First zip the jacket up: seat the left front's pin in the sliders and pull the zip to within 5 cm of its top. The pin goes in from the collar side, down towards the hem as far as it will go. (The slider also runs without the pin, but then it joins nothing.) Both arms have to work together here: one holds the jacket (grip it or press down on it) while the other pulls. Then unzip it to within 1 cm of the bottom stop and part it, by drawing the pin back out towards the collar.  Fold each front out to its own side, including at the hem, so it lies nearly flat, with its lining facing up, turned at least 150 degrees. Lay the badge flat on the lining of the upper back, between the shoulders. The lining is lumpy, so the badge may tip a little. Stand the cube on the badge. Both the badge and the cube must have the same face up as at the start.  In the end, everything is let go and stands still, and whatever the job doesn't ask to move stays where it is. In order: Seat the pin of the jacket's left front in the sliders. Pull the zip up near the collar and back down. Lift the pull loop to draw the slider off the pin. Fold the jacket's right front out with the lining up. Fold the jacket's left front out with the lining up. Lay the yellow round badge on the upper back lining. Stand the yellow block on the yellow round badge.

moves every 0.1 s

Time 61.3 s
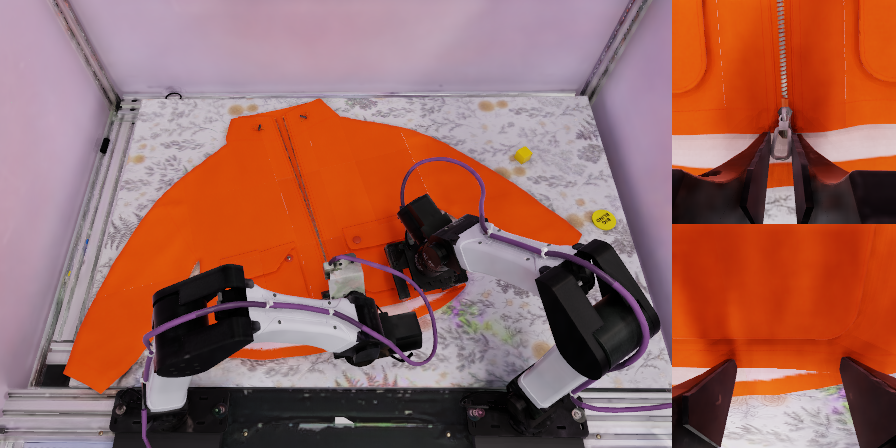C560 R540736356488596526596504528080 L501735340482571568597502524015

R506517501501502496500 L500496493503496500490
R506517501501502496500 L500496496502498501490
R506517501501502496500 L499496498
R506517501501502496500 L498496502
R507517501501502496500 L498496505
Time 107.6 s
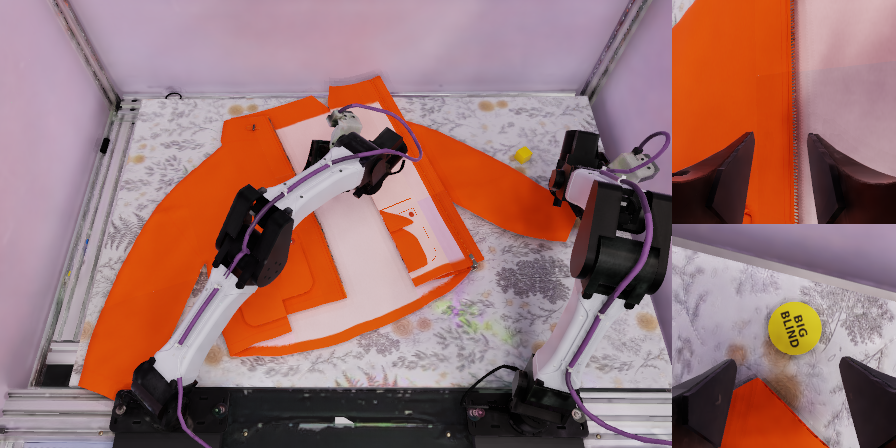C560 R634730396577560522528500404080 L484725414442553562580550533039

R513496494499504494500 L501503500
R512498492498504495500 L501503500
R511498492497504495500 L501502500
R510499492497503496500
R507501493497502497500
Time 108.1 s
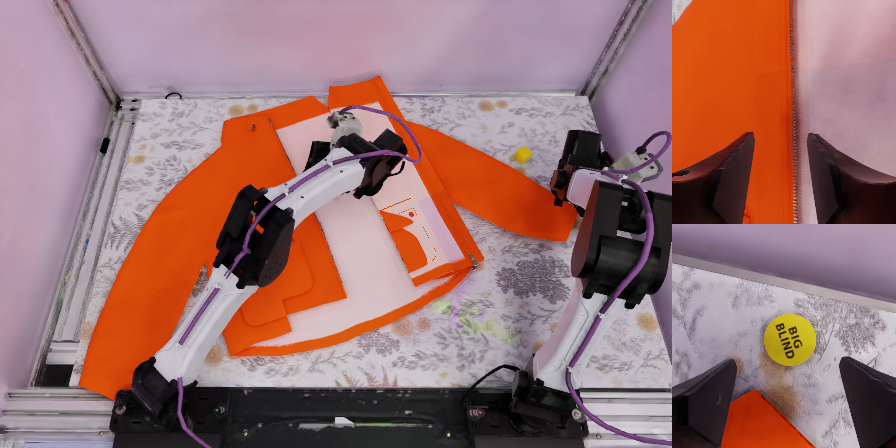C560 R637728395580557520525499403080 L484726414442553562580550532039

R503501496
R501501498
R499502499
R498502499
R498502499
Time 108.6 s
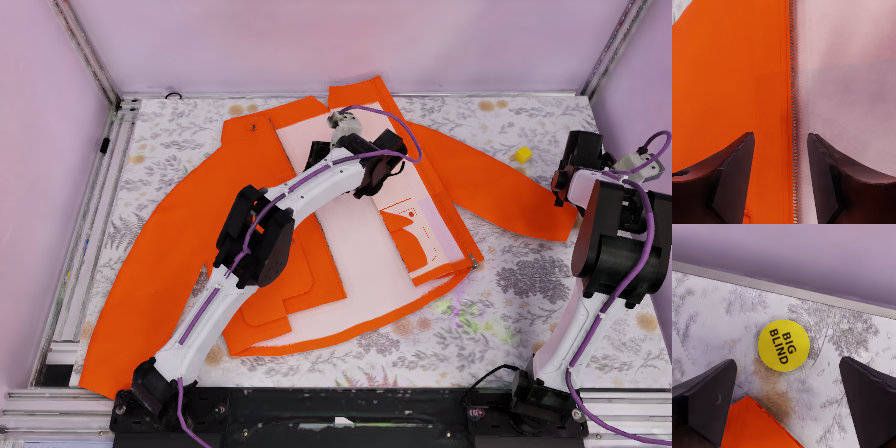C560 R638728395581556519524497403080 L484726414442553562580550532039

R498502500
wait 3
R499499502
R499498503501500500500
R499497503
R500497503
R501497502
R500497503
R500497503
R500497503
R501497502
R500497503
R500497503
R500497503
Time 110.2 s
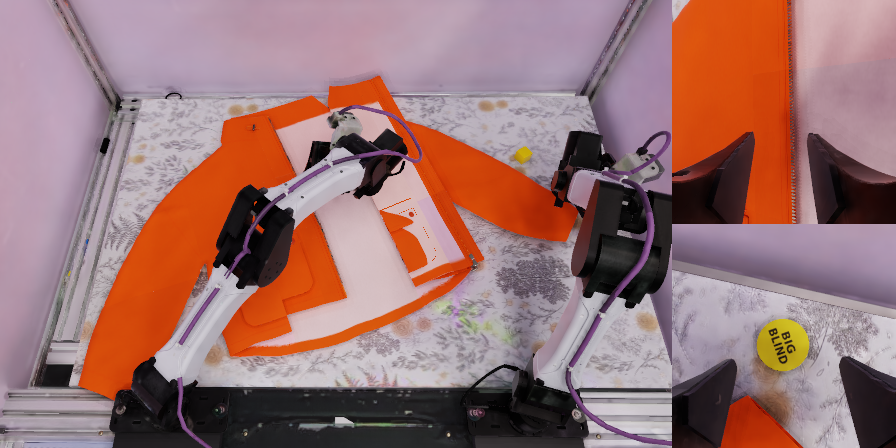C560 R638728395581556519524497403080 L484726414442553562580550532039

R500498501
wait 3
L499504499
L498509498501501500500
L495518496500502500500
L493524493500503501500
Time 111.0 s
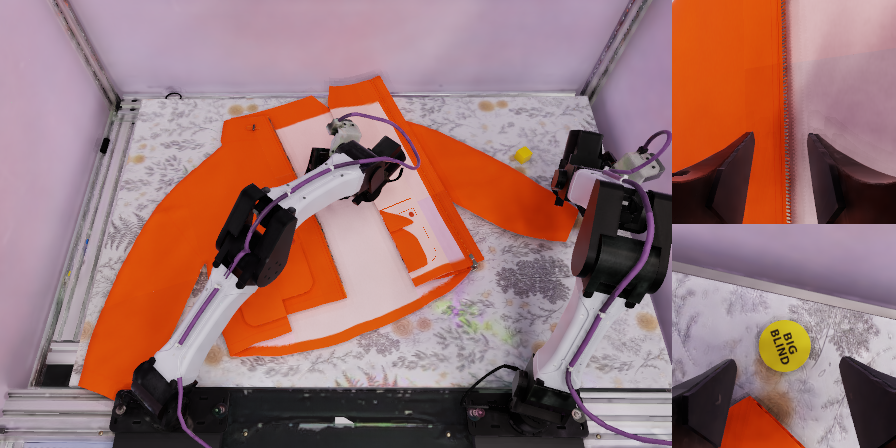C560 R638728395581556519524498403080 L483732413441553561580552531039

L495515496501503499500
L499507500503503497500
L499508500501502497500
L499507500
L499507499
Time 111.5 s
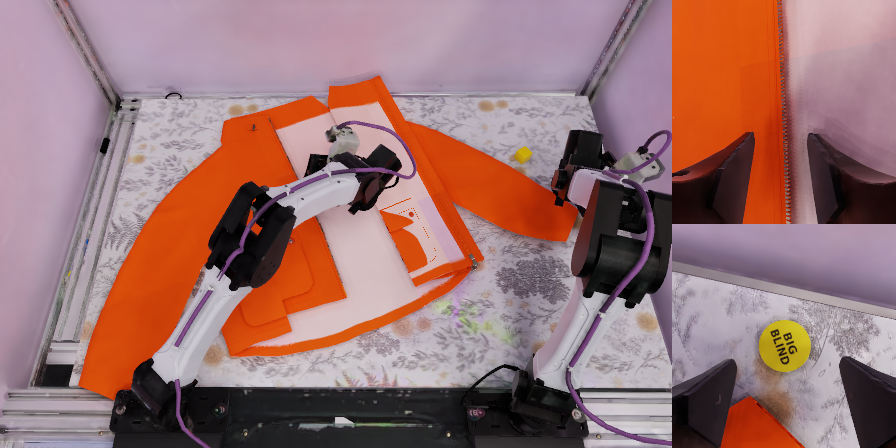C560 R638728395581556519524498403080 L483733413444552564581550530039

L499507498
L498507492
L498507487
L495507474
L493507461
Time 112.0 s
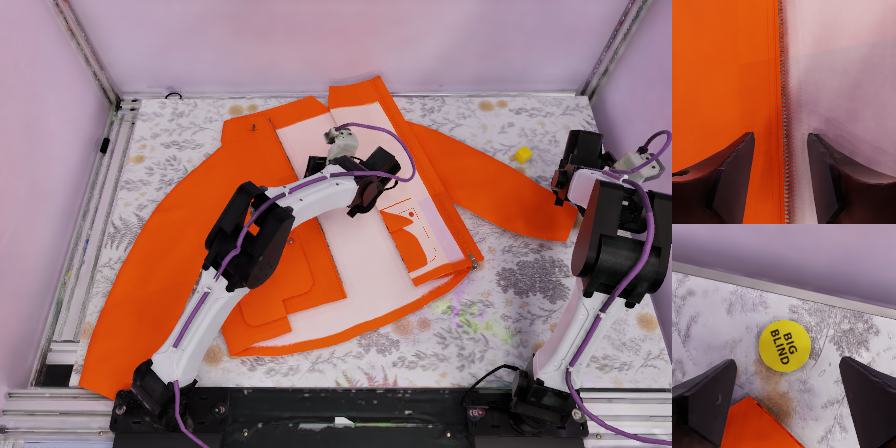C560 R638728395581556519524498403080 L482733411445551566582548531039

L490506455496500501500
L490505456496500500500
L491499468498498501500
L493492479500497502500
L495490488501496502500
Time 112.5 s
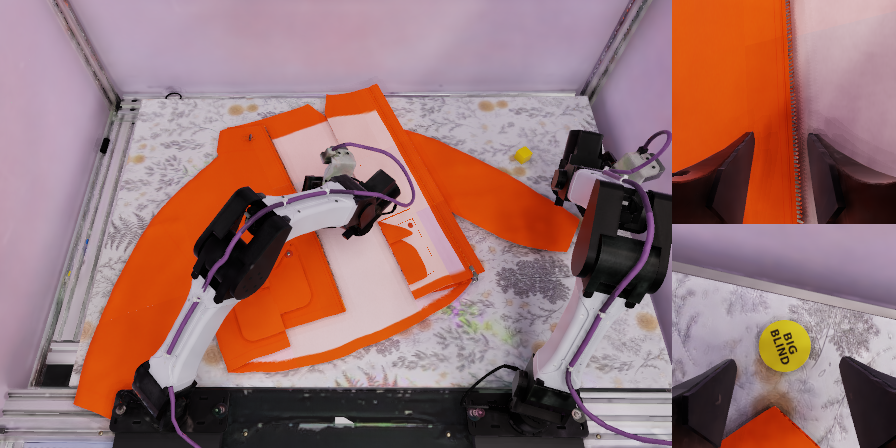C560 R638728395581556519524498403080 L481733400445552566582548531039

L494488491501496503500
L494488493501497503500
L495488495501498503500
L496489498
L496489498
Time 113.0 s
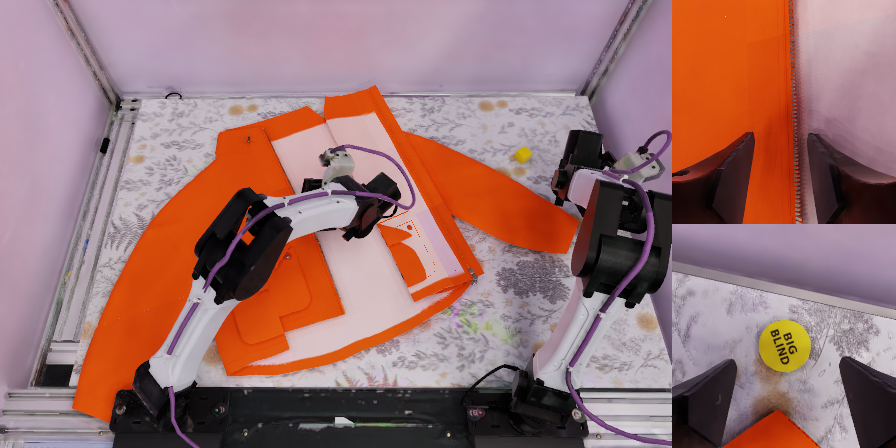C560 R638728395581556519524498403080 L481733399444551565582547533039

L496488498
L496489498501499503500
L496489499
L497490501
L499492502
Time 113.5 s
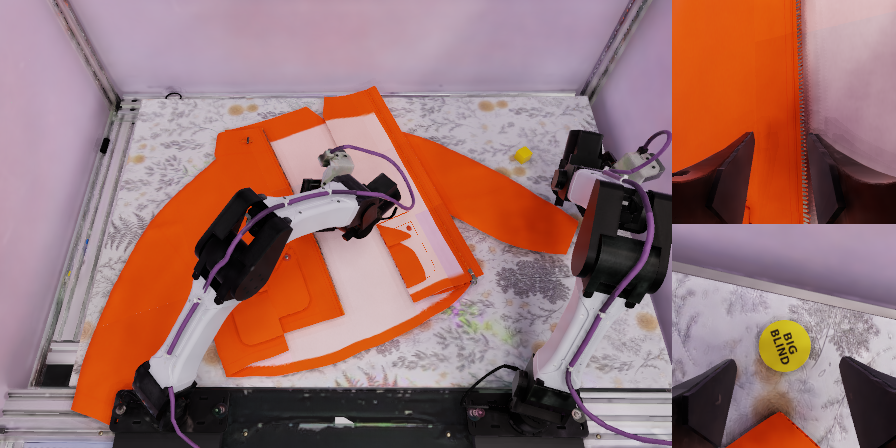C560 R638728395581556519524498403080 L480732397442551564580551533039

L501493503
L502494504
L502496503
L502497502
L502498502
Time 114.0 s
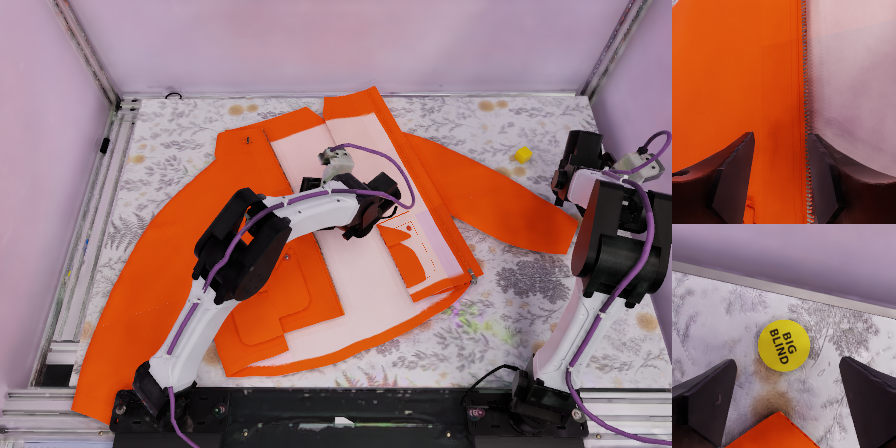C560 R638728395581556519524497403080 L479730398441549564579551534039

L502499501
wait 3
R500489501
R500478501
R498473500501499501500
R497466503
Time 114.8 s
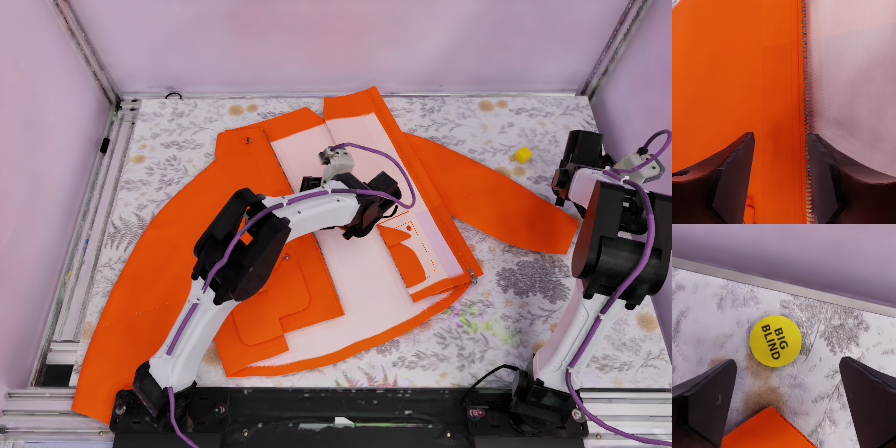C560 R638728393580557517524494403080 L480730398442549564580550534039

R485466502501496503500
R473472499498492507500
R456481493494488511500
R445488488491485515500
R437493483489483518500
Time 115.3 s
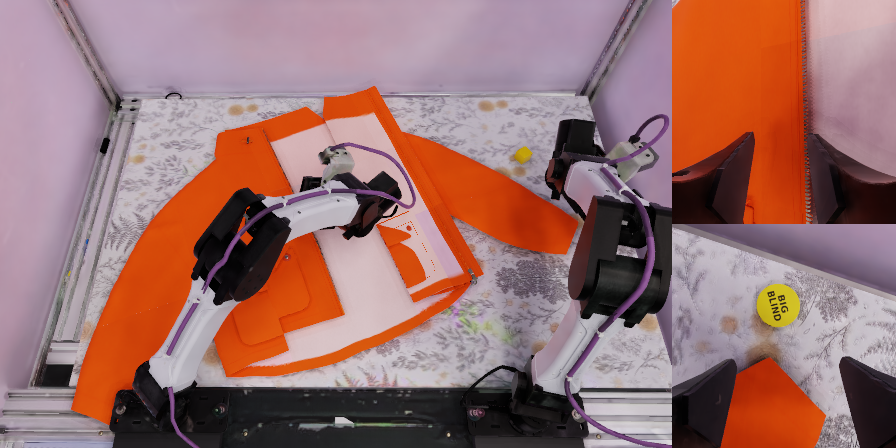C560 R626718391575563522534492406080 L480730398442549565580550534039

R432499479487483520500
R421503472483480523500
R412505466480478526500
R402505461478476528500
R397503459477475530500 L500501500
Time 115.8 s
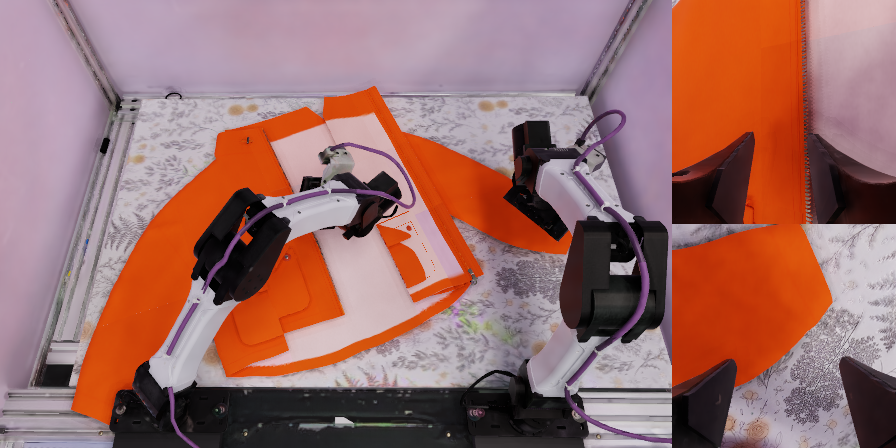C560 R597719382551583524561485422080 L480730398442549565580550534039

R399501460477476530500 L505498502
R403498462478478529500 L510495503
R413497465480481527500 L512495505
R421499467481484525500 L509500503497500502500
R429507469481486522500 L500511499492499506500
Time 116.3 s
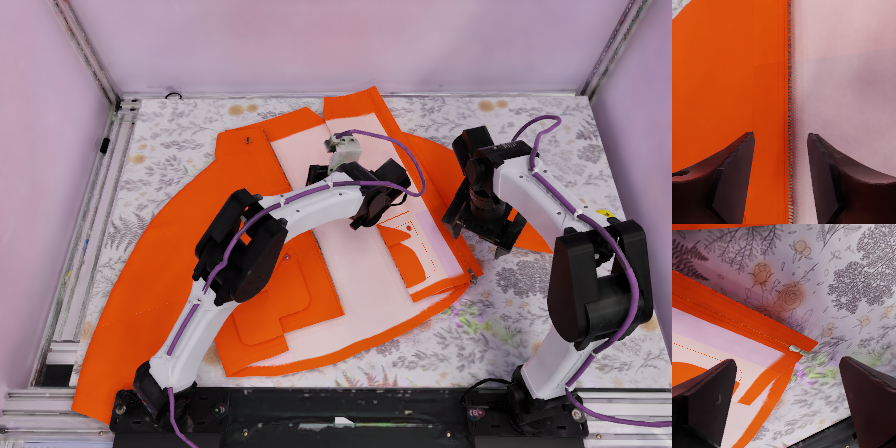C560 R564719370521597515584490446080 L485723401445549568583543536039

R433513471481487521500 L493518498488498509500
R442520476483488518500 L490522497484497511500
R450521480485490516500 L488522495481497512500
R466522487490494512500 L486521494480496512500
R478525493493497509500 L482521492478495512500
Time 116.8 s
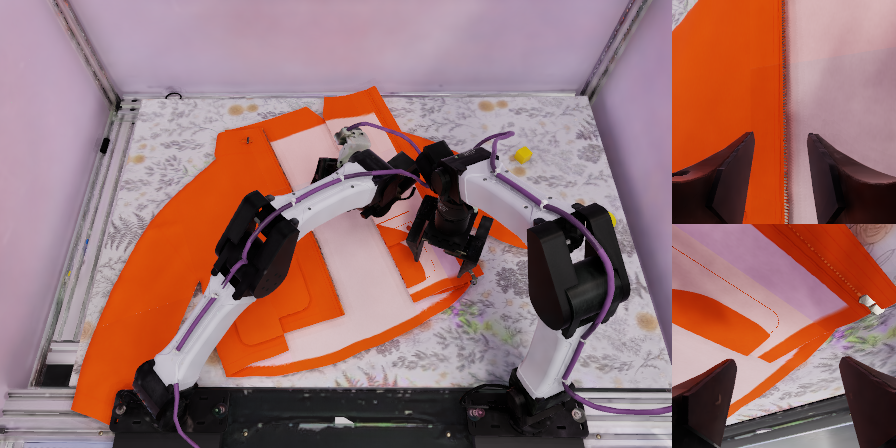C560 R548725363506600502591496459080 L487723403441550563579551534039

R486530496495499507500 L481521491480495511500
R490534497496500506500 L481522490482496509500
R491533498496500505500 L482526488485497508500
R491530499497500505500 L486530489487498506500
R491527499497500505500 L489535492490498505500
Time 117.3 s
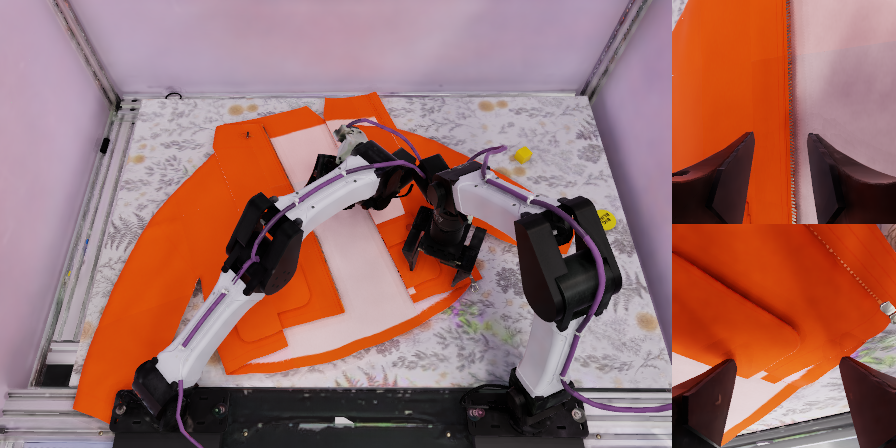C560 R547734363503600500591497459080 L485724403436552557575558531039

R493527499497500504500 L490541493490498504500
R494523499497500504500 L489542494491498504500
R495516498497499503500 L489540494491498504500
R495514497497499503500 L489536493491498504500
R495514497497499503500 L489532494491498503500
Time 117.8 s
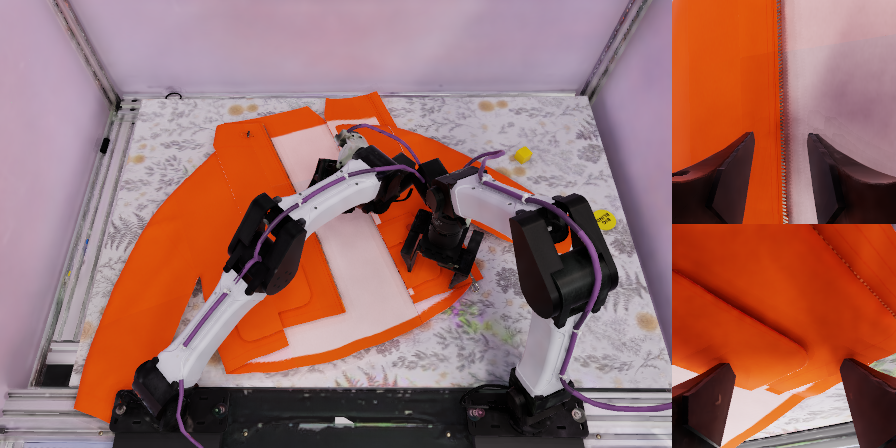C560 R546737363503600501591498459080 L485727403436552557575559530039

R495514497497499503500 L489530493491498504500
R495514497497499503500 L489530493491498504500
R495514497497500503500 L488529493491498504500
R495514497497500503500 L489526493492498504500
R495514497497499503500 L493520494494498502500
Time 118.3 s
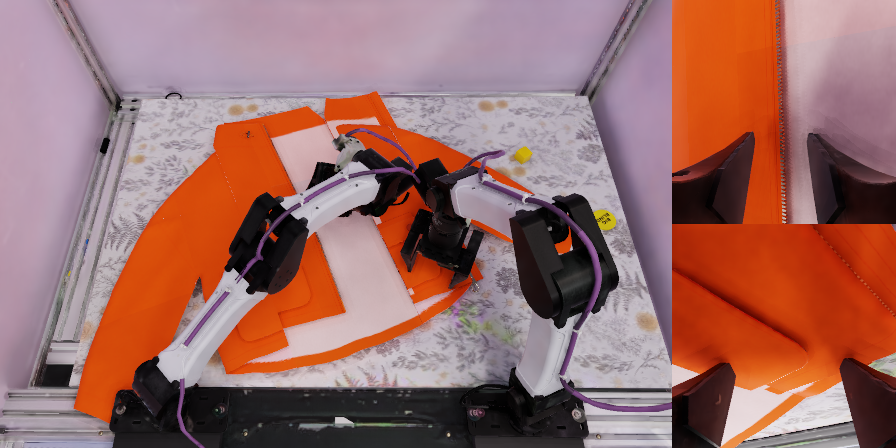C560 R546737363503600501591498459080 L483730403434552554573562529039

R496514497497499503500 L496517495495499500500
R496514497497500503500 L496517495495499500500
R495514497497499503500 L497516495495499500500
R495515497497499503500 L497516495495499500500
R496515497497499503500 L497516495495499500500
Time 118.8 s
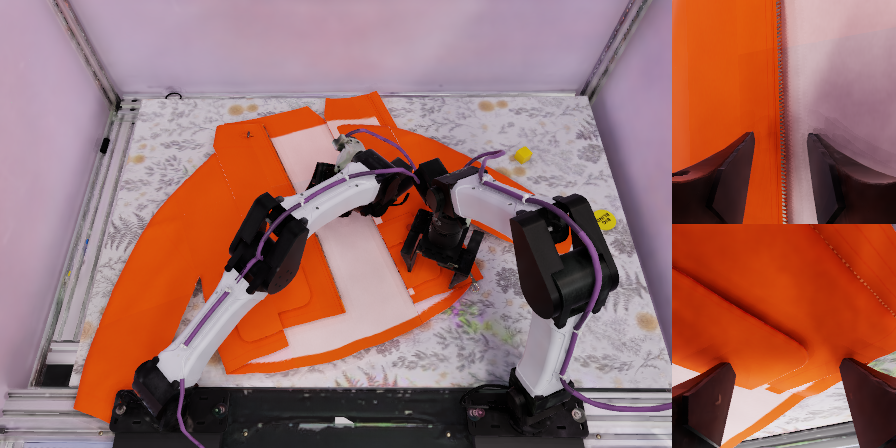C560 R546736363502600501591498459080 L483730403434551555573562529039

R495515497497499503500 L497516495495499500500
R495515497497499503500 L497516495495499500500
R496515497497500503500 L497516495495499500500
R496515497497500503500 L497516495495499500500
R495515497497499503500 L497516495495499500500
R495512497497499503500 L497516495495499500500
R496509497497500503500 L497516495495499500500
R496506497497499503500 L497516495495499500500
R495503497497499503500 L497516495495499500500
R495503497497500503500 L497516495495499500500
R496504497497500503500 L497516495495499500500
R496505498496499503500 L498515495495499500500
R496506498496499502500 L498513496495499500500
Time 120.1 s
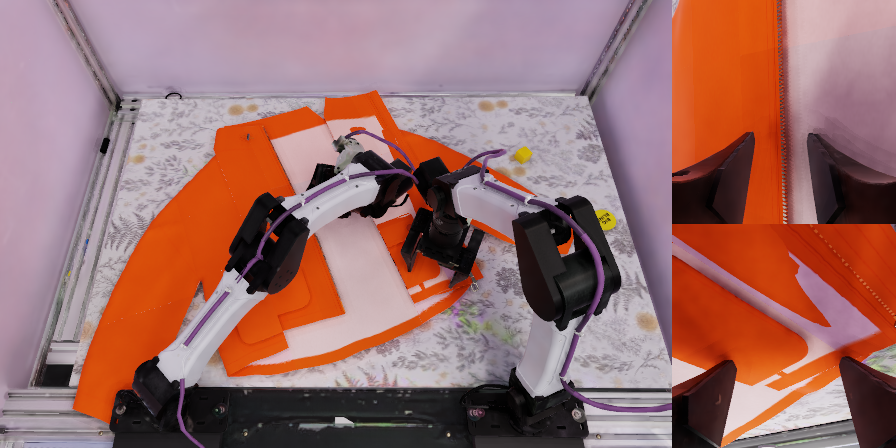C560 R546735363502600501591499459080 L483731403434551555572563529039

R496507498496500502500 L497511492495499500500
R496508498496500502500 L497511488496499500500
R496509498496500502500 L494510475496499499500
R497510498497500502500 L491509463496499499500
R497512498497500502500 L492507456495498497500
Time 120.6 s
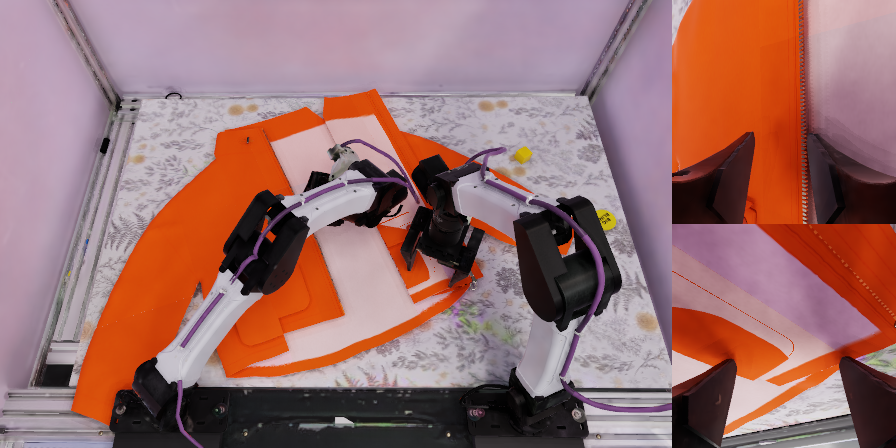C560 R546734363502600501591499459080 L478732398431548555570566530039

R497513498497500502500 L499505456496498494500
R498511498496500502500 L502500467496498495500
R498509497496500502500 L506494476497498496500
R498509497496500502500 L510492484497498496500
R497508497496499502500 L510491486497498497500
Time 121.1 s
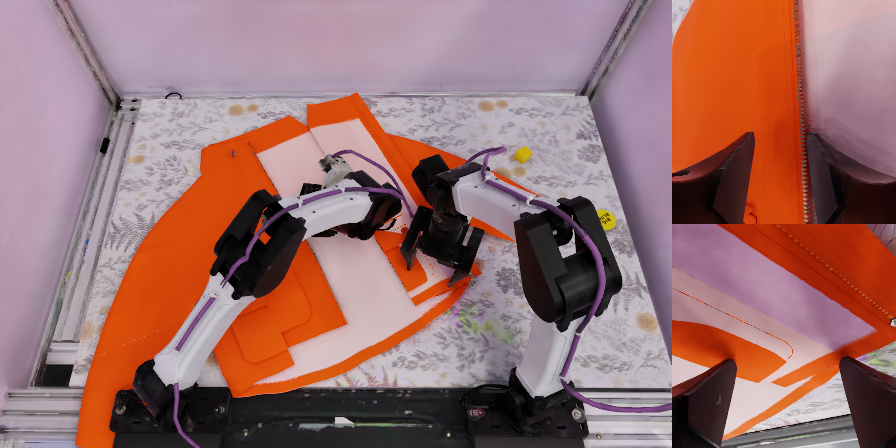C560 R546734363501600501591499459080 L476733393430548554569564533039

R498508497496499502500 L510491487496499497500
R498508498496500502500 L511491489497500498500
R498508498496500502500 L512491491497501498500
R497508498496499502500 L512491491497501498500
R497508497497499502500 L512491491497502498500
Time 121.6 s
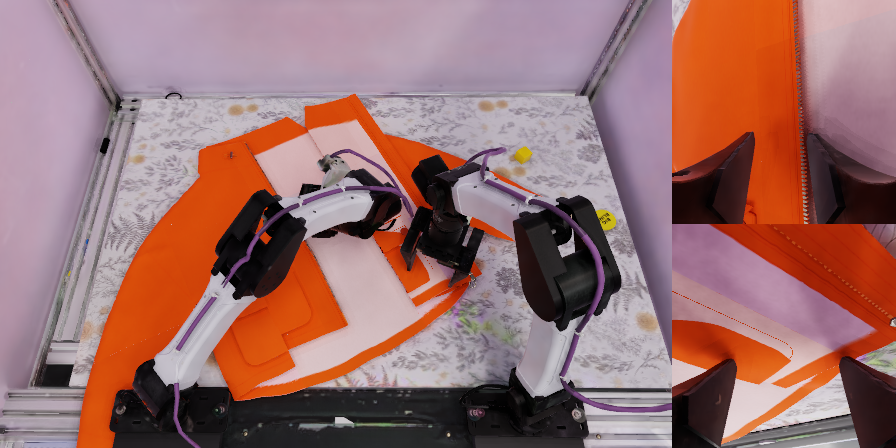C560 R546734363502600500591499459080 L476732392430549551569564534039

R496506498497499502500 L511492492498502498500
R497504499 L509495493
R497504499 L505495494
R497502500 L502496495
R497501501 L502497495
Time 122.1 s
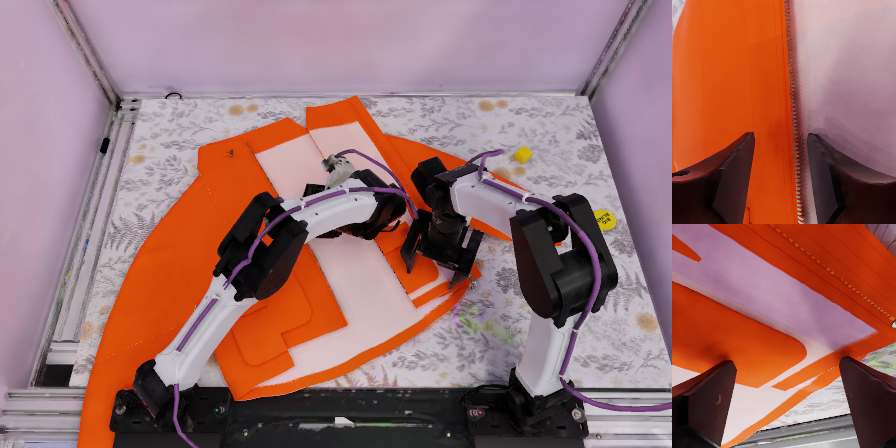C560 R546735362502600498591498459080 L478731391431549552570564533039

R497501501 L502497496
R497501501 L502497496
R497501501 L501497496
R497501501 L501497496
R497501501 L501498496
R497501501 L501498496
R497501501 L501498496
R497501501 L501498496
R497501501 L501498496
R498493500 L501494496
R499486498 L501490496
R500479495 L501489497
R501472493 L500488498
R495473487505496501500 L497487505498498499500
R489475482509492501500 L494486513499496499500
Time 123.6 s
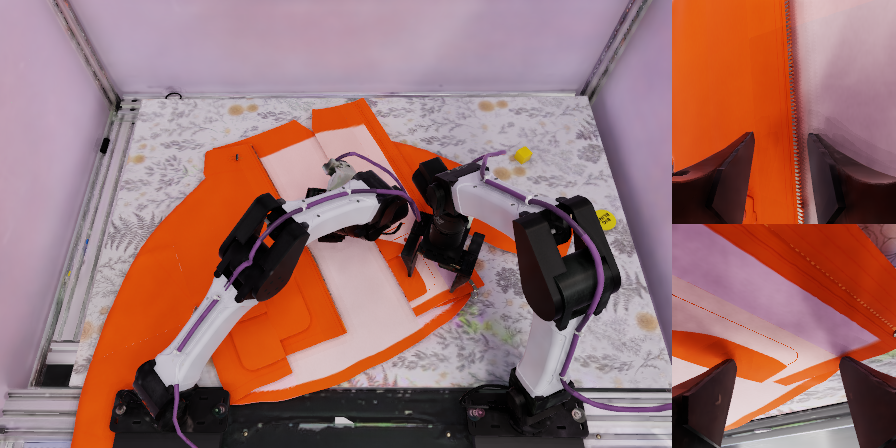C560 R545733359500600496592498460080 L480732387432555548572563529039

R477481469515484500500 L490483522500496501500
R467487457519477498500 L487487530503496502500
R460491453524472497500 L483491528504497504500
R500500500500500500500 L500500500500500500500
R500500500500500500500 L500500500500500500500
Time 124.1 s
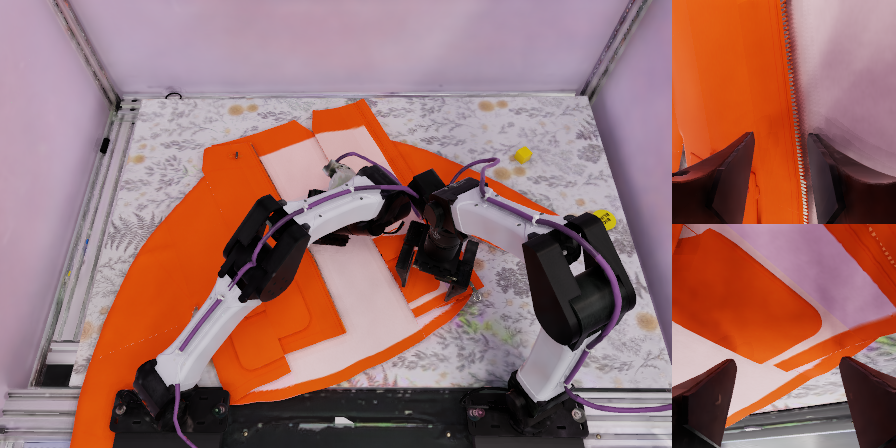C560 R543732354497600499594503465080 L481731382431561539572566523039

R497497498504495498500 L500498506504500500500
R496496497507492496500 L498499511505498498500
R497496500505496499500 L498499512506499499500
R498496502504499501500 L496498515507499499500
R498496501503499501500 L496497516508499499500
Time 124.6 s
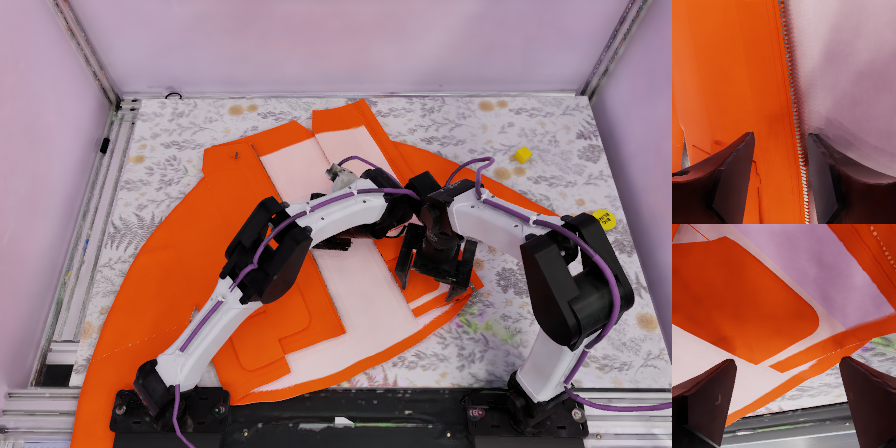C560 R543733354501600501595500470080 L482732380432563537572566522039

R498496501503499501500 L496497516508499500500
R503494503503499501500 L496497516508499500500
R508491505503499501500 L497498514507499499500
R519485508503499501500 L498498514507500500500
R529479511 L497497513506500500500
R538474513 L495493512507501502500
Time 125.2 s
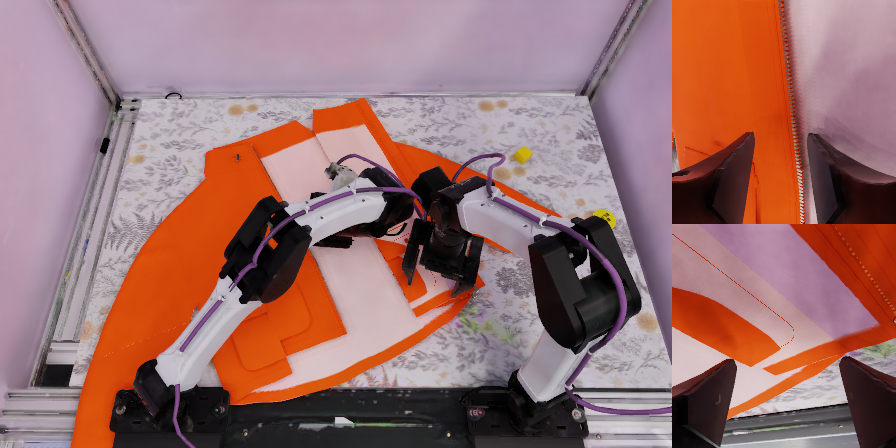C560 R547731356499600504595503470080 L483733382433563539574562526039

R542471511 L495490511507501503500
R535473507 L496485511510501503500
R527474504500497499500 L497481511512501503500
R515478501500497499500 L497479512514501502500
R508481499 L498476512515502502500
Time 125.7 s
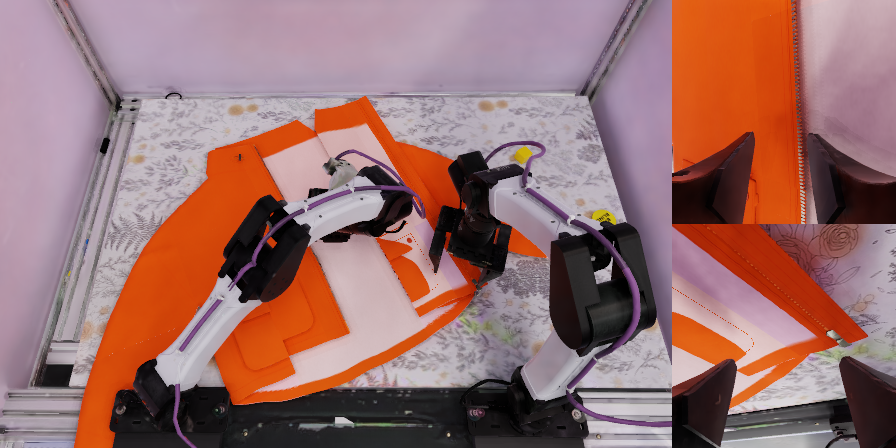C560 R557727359499600504595503469080 L482731386432558544572561533039

R504483499 L498477510513502502500
R503484499 L499477507510502501500
R503484500 L500478505508502500500
R502486500 L501479503506502500500
R502491499 L500480501504502500500
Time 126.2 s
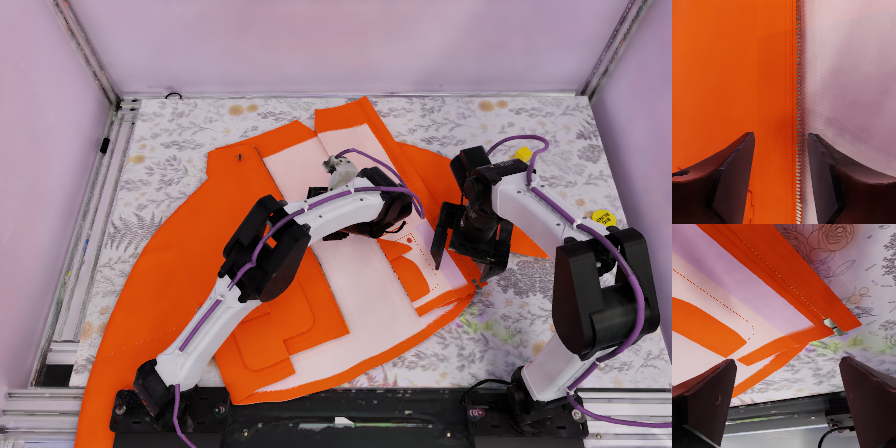C560 R557723360498600505596503471080 L481730388431554548572559537039

R502498498 L500481501504502500500
R502501498 L500481500503502500500
R502502500 L501482500503502500500
R501502501 L501488500
R501502502 L499495499
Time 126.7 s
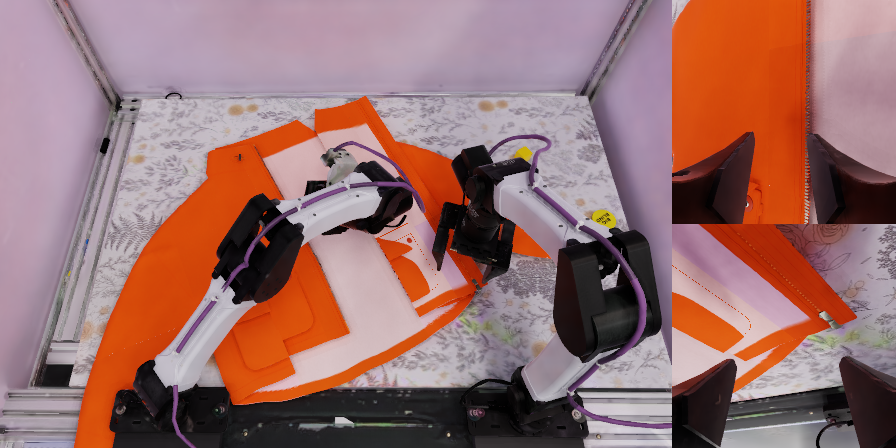C560 R558722359499600504596502471080 L481725389432553551573556539039

R500502501 L499502498
R500502501 L499504497498500502500
R500502501 L499504497498500502500
R500502501 L499504498
R500502501 L500504499
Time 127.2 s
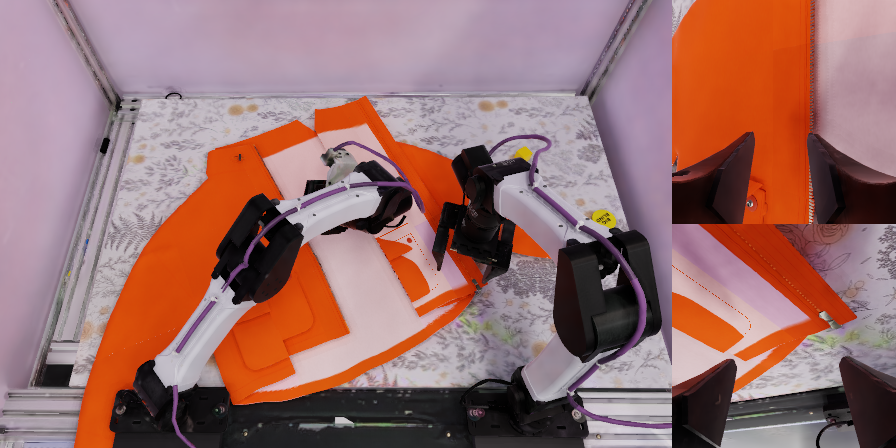C560 R558722359499600504596502471080 L481724389432552551573557539039

R500502501 L500504499
R500502501 L501504500
R500502501 L501504500
R500502501 L501504500
L501504500
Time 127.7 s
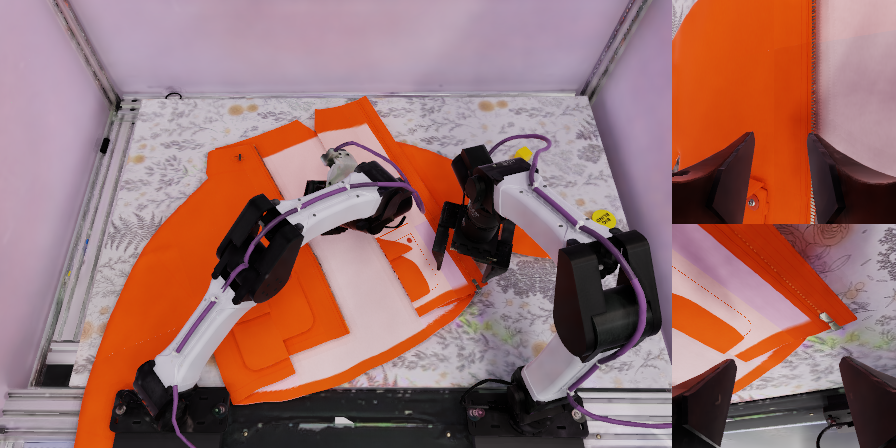C560 R558722359499600505596502471080 L481724388432552551572558538039

L501504501
L501504501
L501502501
hold
L501498501
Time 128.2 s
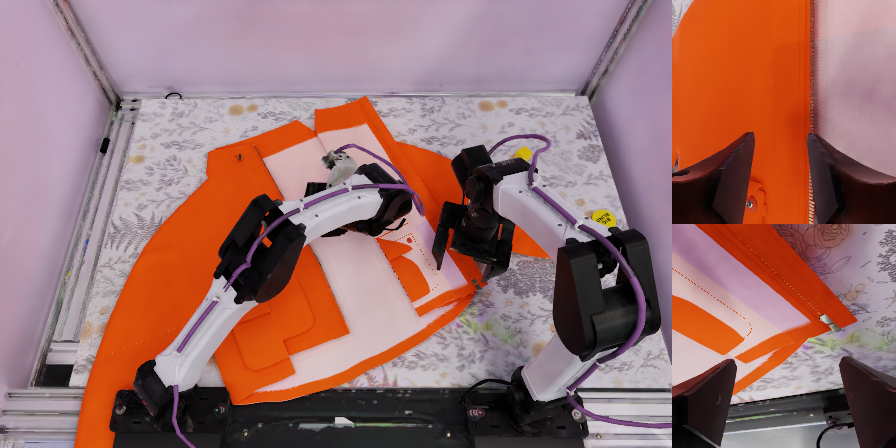C560 R558723359499600505596502471080 L481726388431552550572559538039

L502498501
R504501510502499500500 L501498501
R514503538507497499500 L501498501
R530505572514495497500
R547505601521493494500
R556503607524491492500
R548500585520491492500
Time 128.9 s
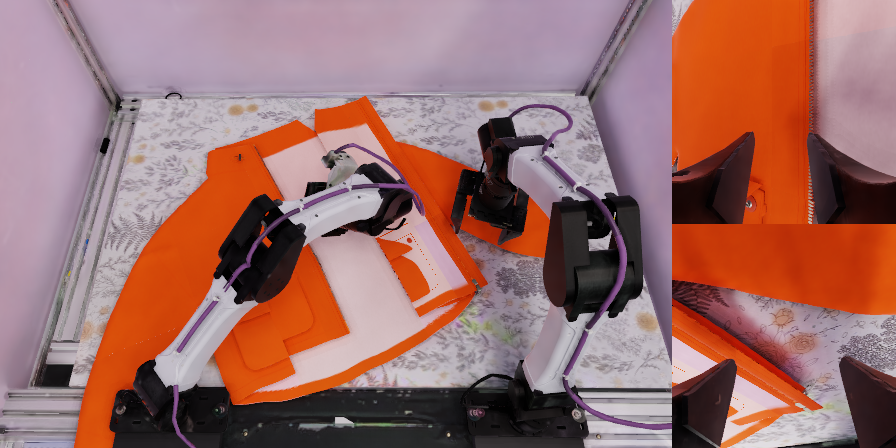C560 R572727385503598518596502472080 L481726388431552551572558538039

R528496552514492494500
R511493527509493496500
R500492513506494498500
R498492510505496499500
R497492510504497500500
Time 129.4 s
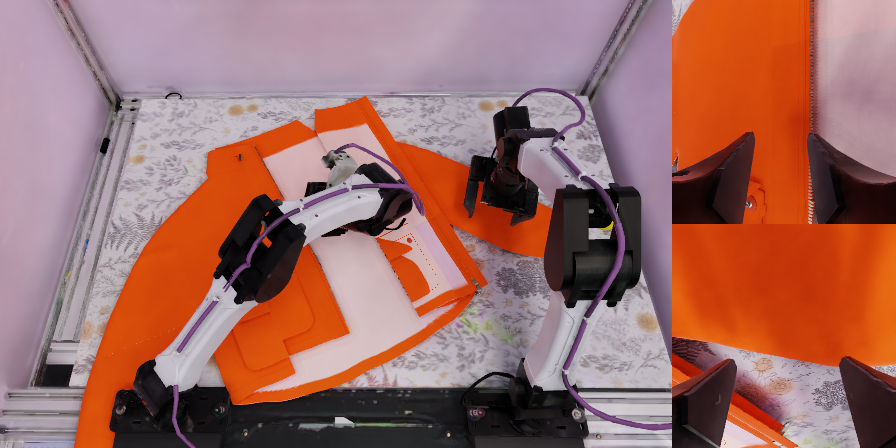C560 R578728392506597524597500477080 L481726388431552551572558538039

R497492509504498500500
R497493508504498500500
R497494506503499500500
R498496503
R500496502
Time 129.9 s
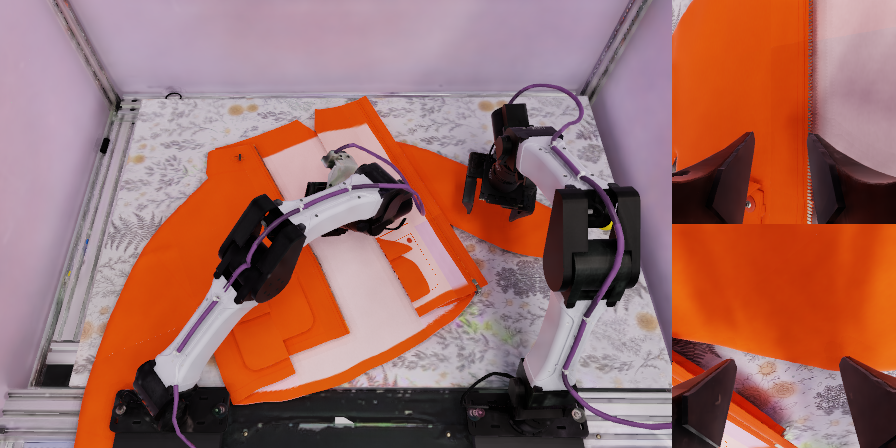C560 R577727394506596527598500479080 L481726388431552551572558538039

R501497501
R501497501
R501497500
R501498500
R501498500
R501498500
R500498500
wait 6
L500501504497501501500
L499504513492502503500
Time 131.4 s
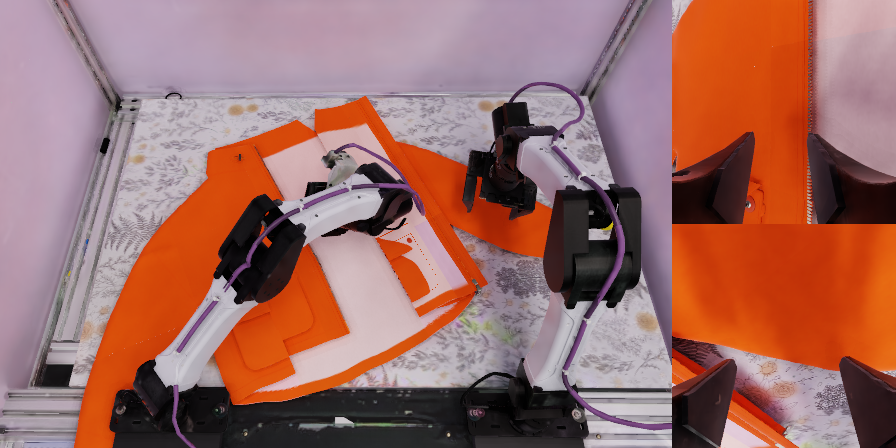C560 R577726395506596528598500479080 L481725389432552551572558538039

L499505516489502504500
L498509513489502504500
L490519502487501507500
L488525494487500508500
L491523493489500507500
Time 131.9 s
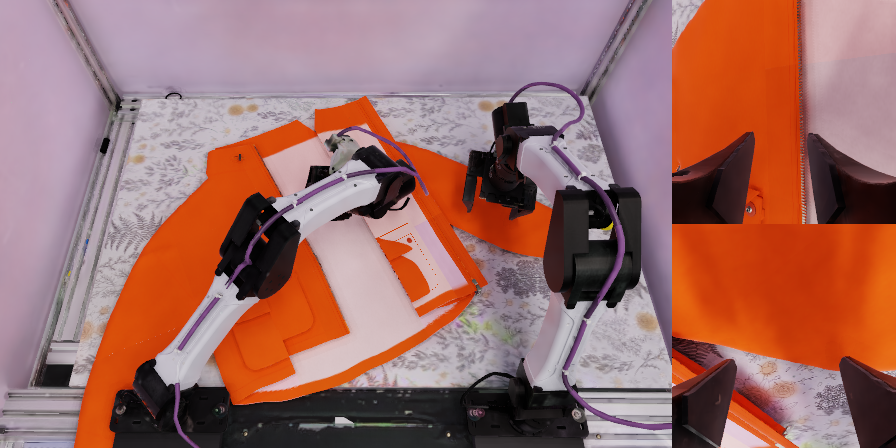C560 R577726395506596528598500479080 L483721394434554552574557536039

L493523494490500507500
L493522494491500506500
L494519496493500505500
L496511497495500503500
L497503499
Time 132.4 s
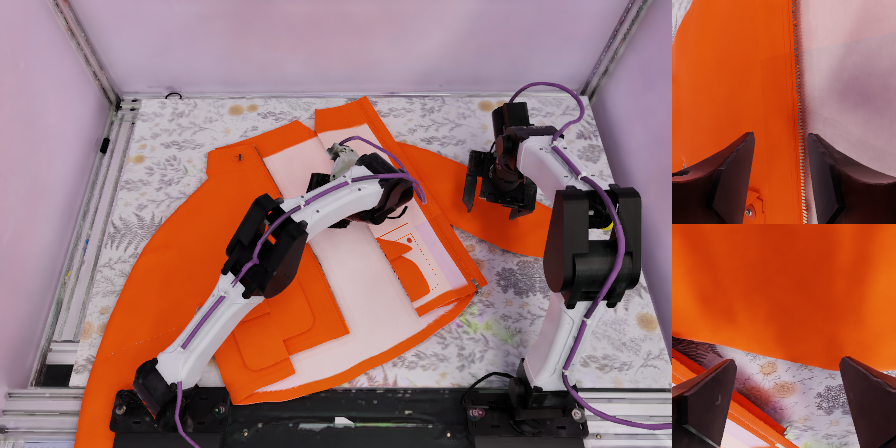C560 R577726395506596528598500479080 L481727392431555547571563531039

hold
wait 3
R500509500
R500517500
R499528499 L499504500
R499539497 L498509500
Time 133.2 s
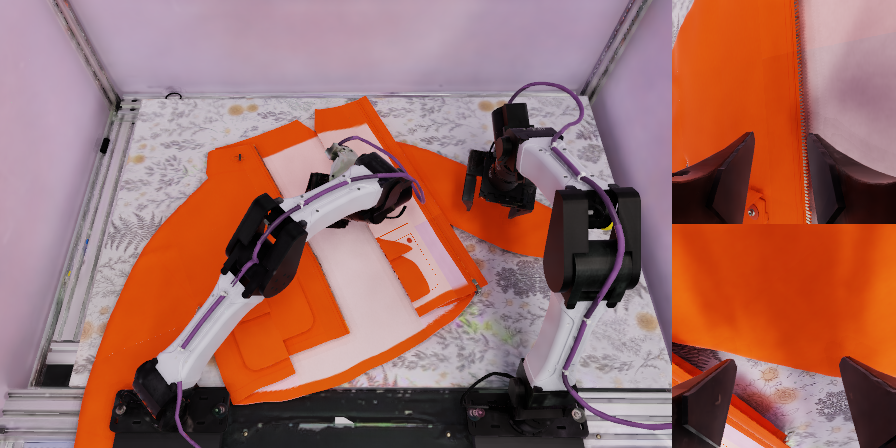C560 R577727396505595530598501479080 L481727392431555547571564530039

R499543496 L498513500
R499541498 L497517500
R499538500 L498516501
R499536498 L499516501
R499530496497500500500 L500514502
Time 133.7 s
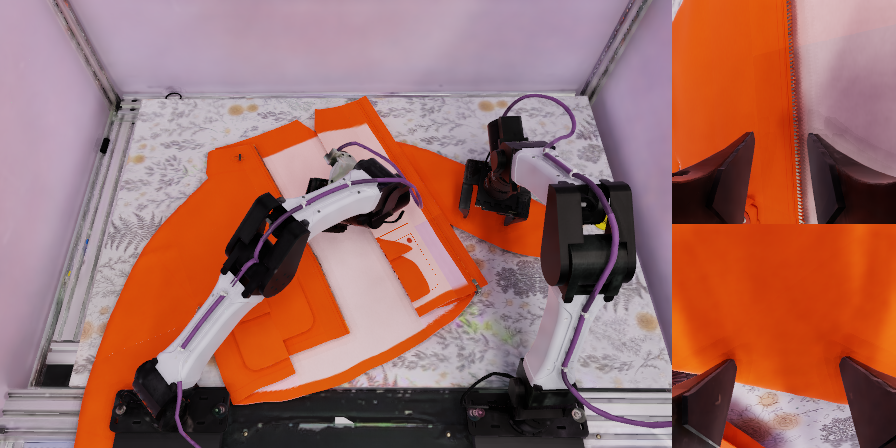C560 R577735396505595531598501479080 L480731392431555547571564530039

R499527495496500500500 L500513501
R499523493496500500500 L499511501
R499521493496500500500 L499509500
R499521492495500500500 L498508500
R499521491495500500500 L498507499
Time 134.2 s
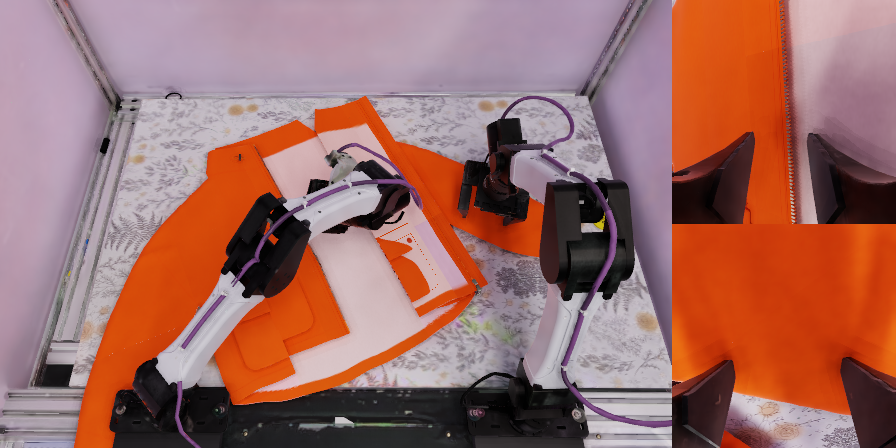C560 R577737397506595532598501479080 L481733392431555547571563530039

R499519491495500500500 L498507499
R499517491495500500500 L498505500
R500517491495500500500 L499505500
R500517491495500501500 L500505499
R499517491495500501500 L501505499
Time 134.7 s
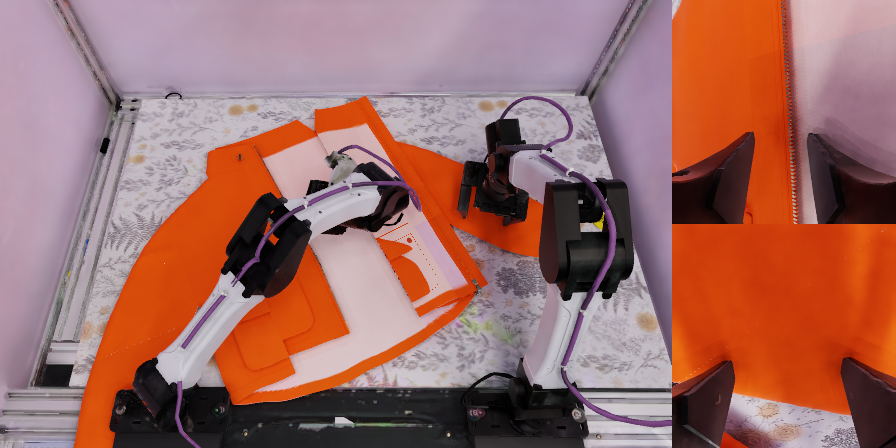C560 R577737397506595532598501479080 L480733393430553548570565530039

R499517491495500501500 L501505499
R499517491495500501500 L502505499500498497500
R499517491495500501500 L502505499500498497500
R500517491495500501500 L502504499500498497500
R500517491495500501500 L502505499500498497500
R500517491495500501500 L502504499500498497500
R499517493495500501500 L502504494
R499517495495500501500 L502504489
R499517495495500501500 L500504476
R499517495495500501500 L498504463
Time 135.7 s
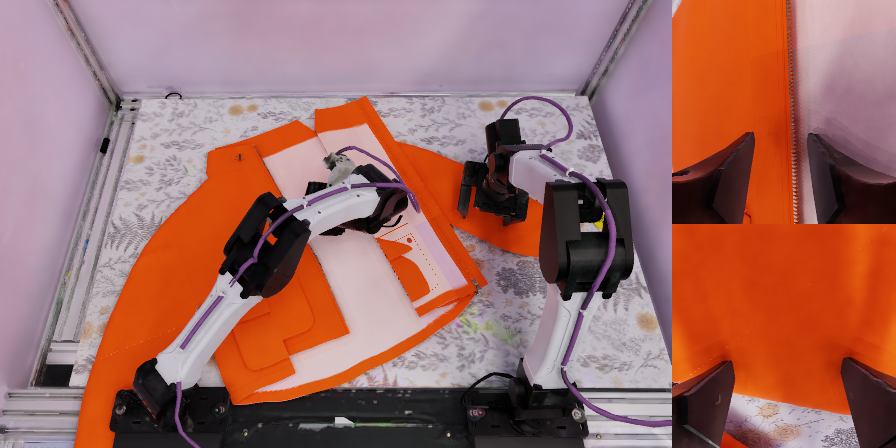C560 R577737397506595532598501479080 L479733391430552549570564532039

R499517495495500501500 L497503456
R500517495495500501500 L499503455497500498500
R500517495495500501500 L502499461495499499500
R500517495495500501500 L502494463492499503500
R499517495495500501500 L502494464488499505500
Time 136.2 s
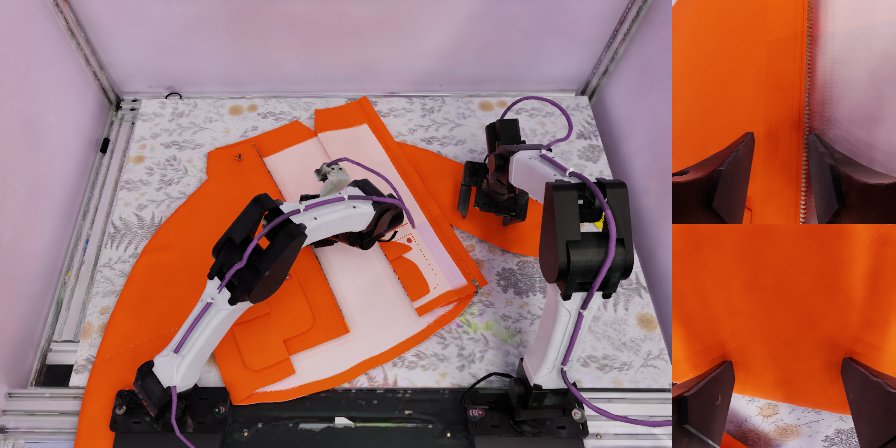C560 R577737397506595532598501479080 L477733385431550552571557540039

R499517495495500501500 L502494466487500505500
R499517495495500501500 L502492479492501505500
R499517495495500501500 L500492487495501504500
R499517495495500501500 L500492491496501504500
R499517495495500501500 L500492492497501504500
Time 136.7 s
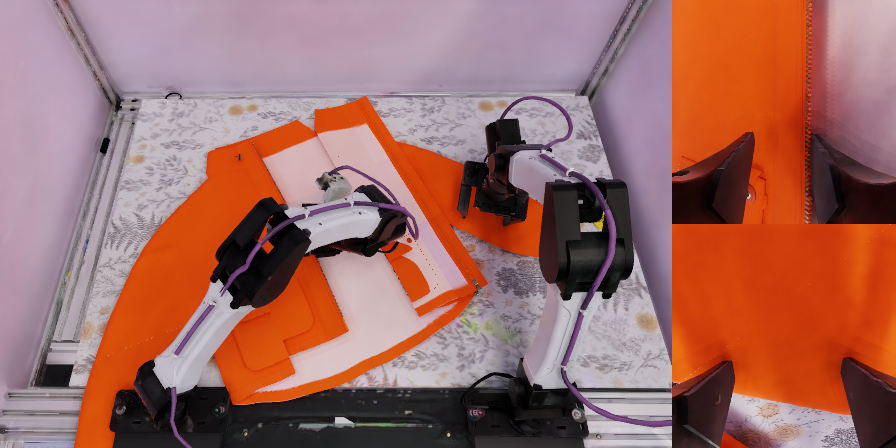C560 R577737397506595532598501479080 L478733380430553548571560537039

R499517495495500501500 L501492493497501504500
R499517495495500501500 L501492493497502504500
R499517495495500501500 L502492495498502503500
R499517495495500501500 L502492498499502502500
R499517495495500501500 L502493501
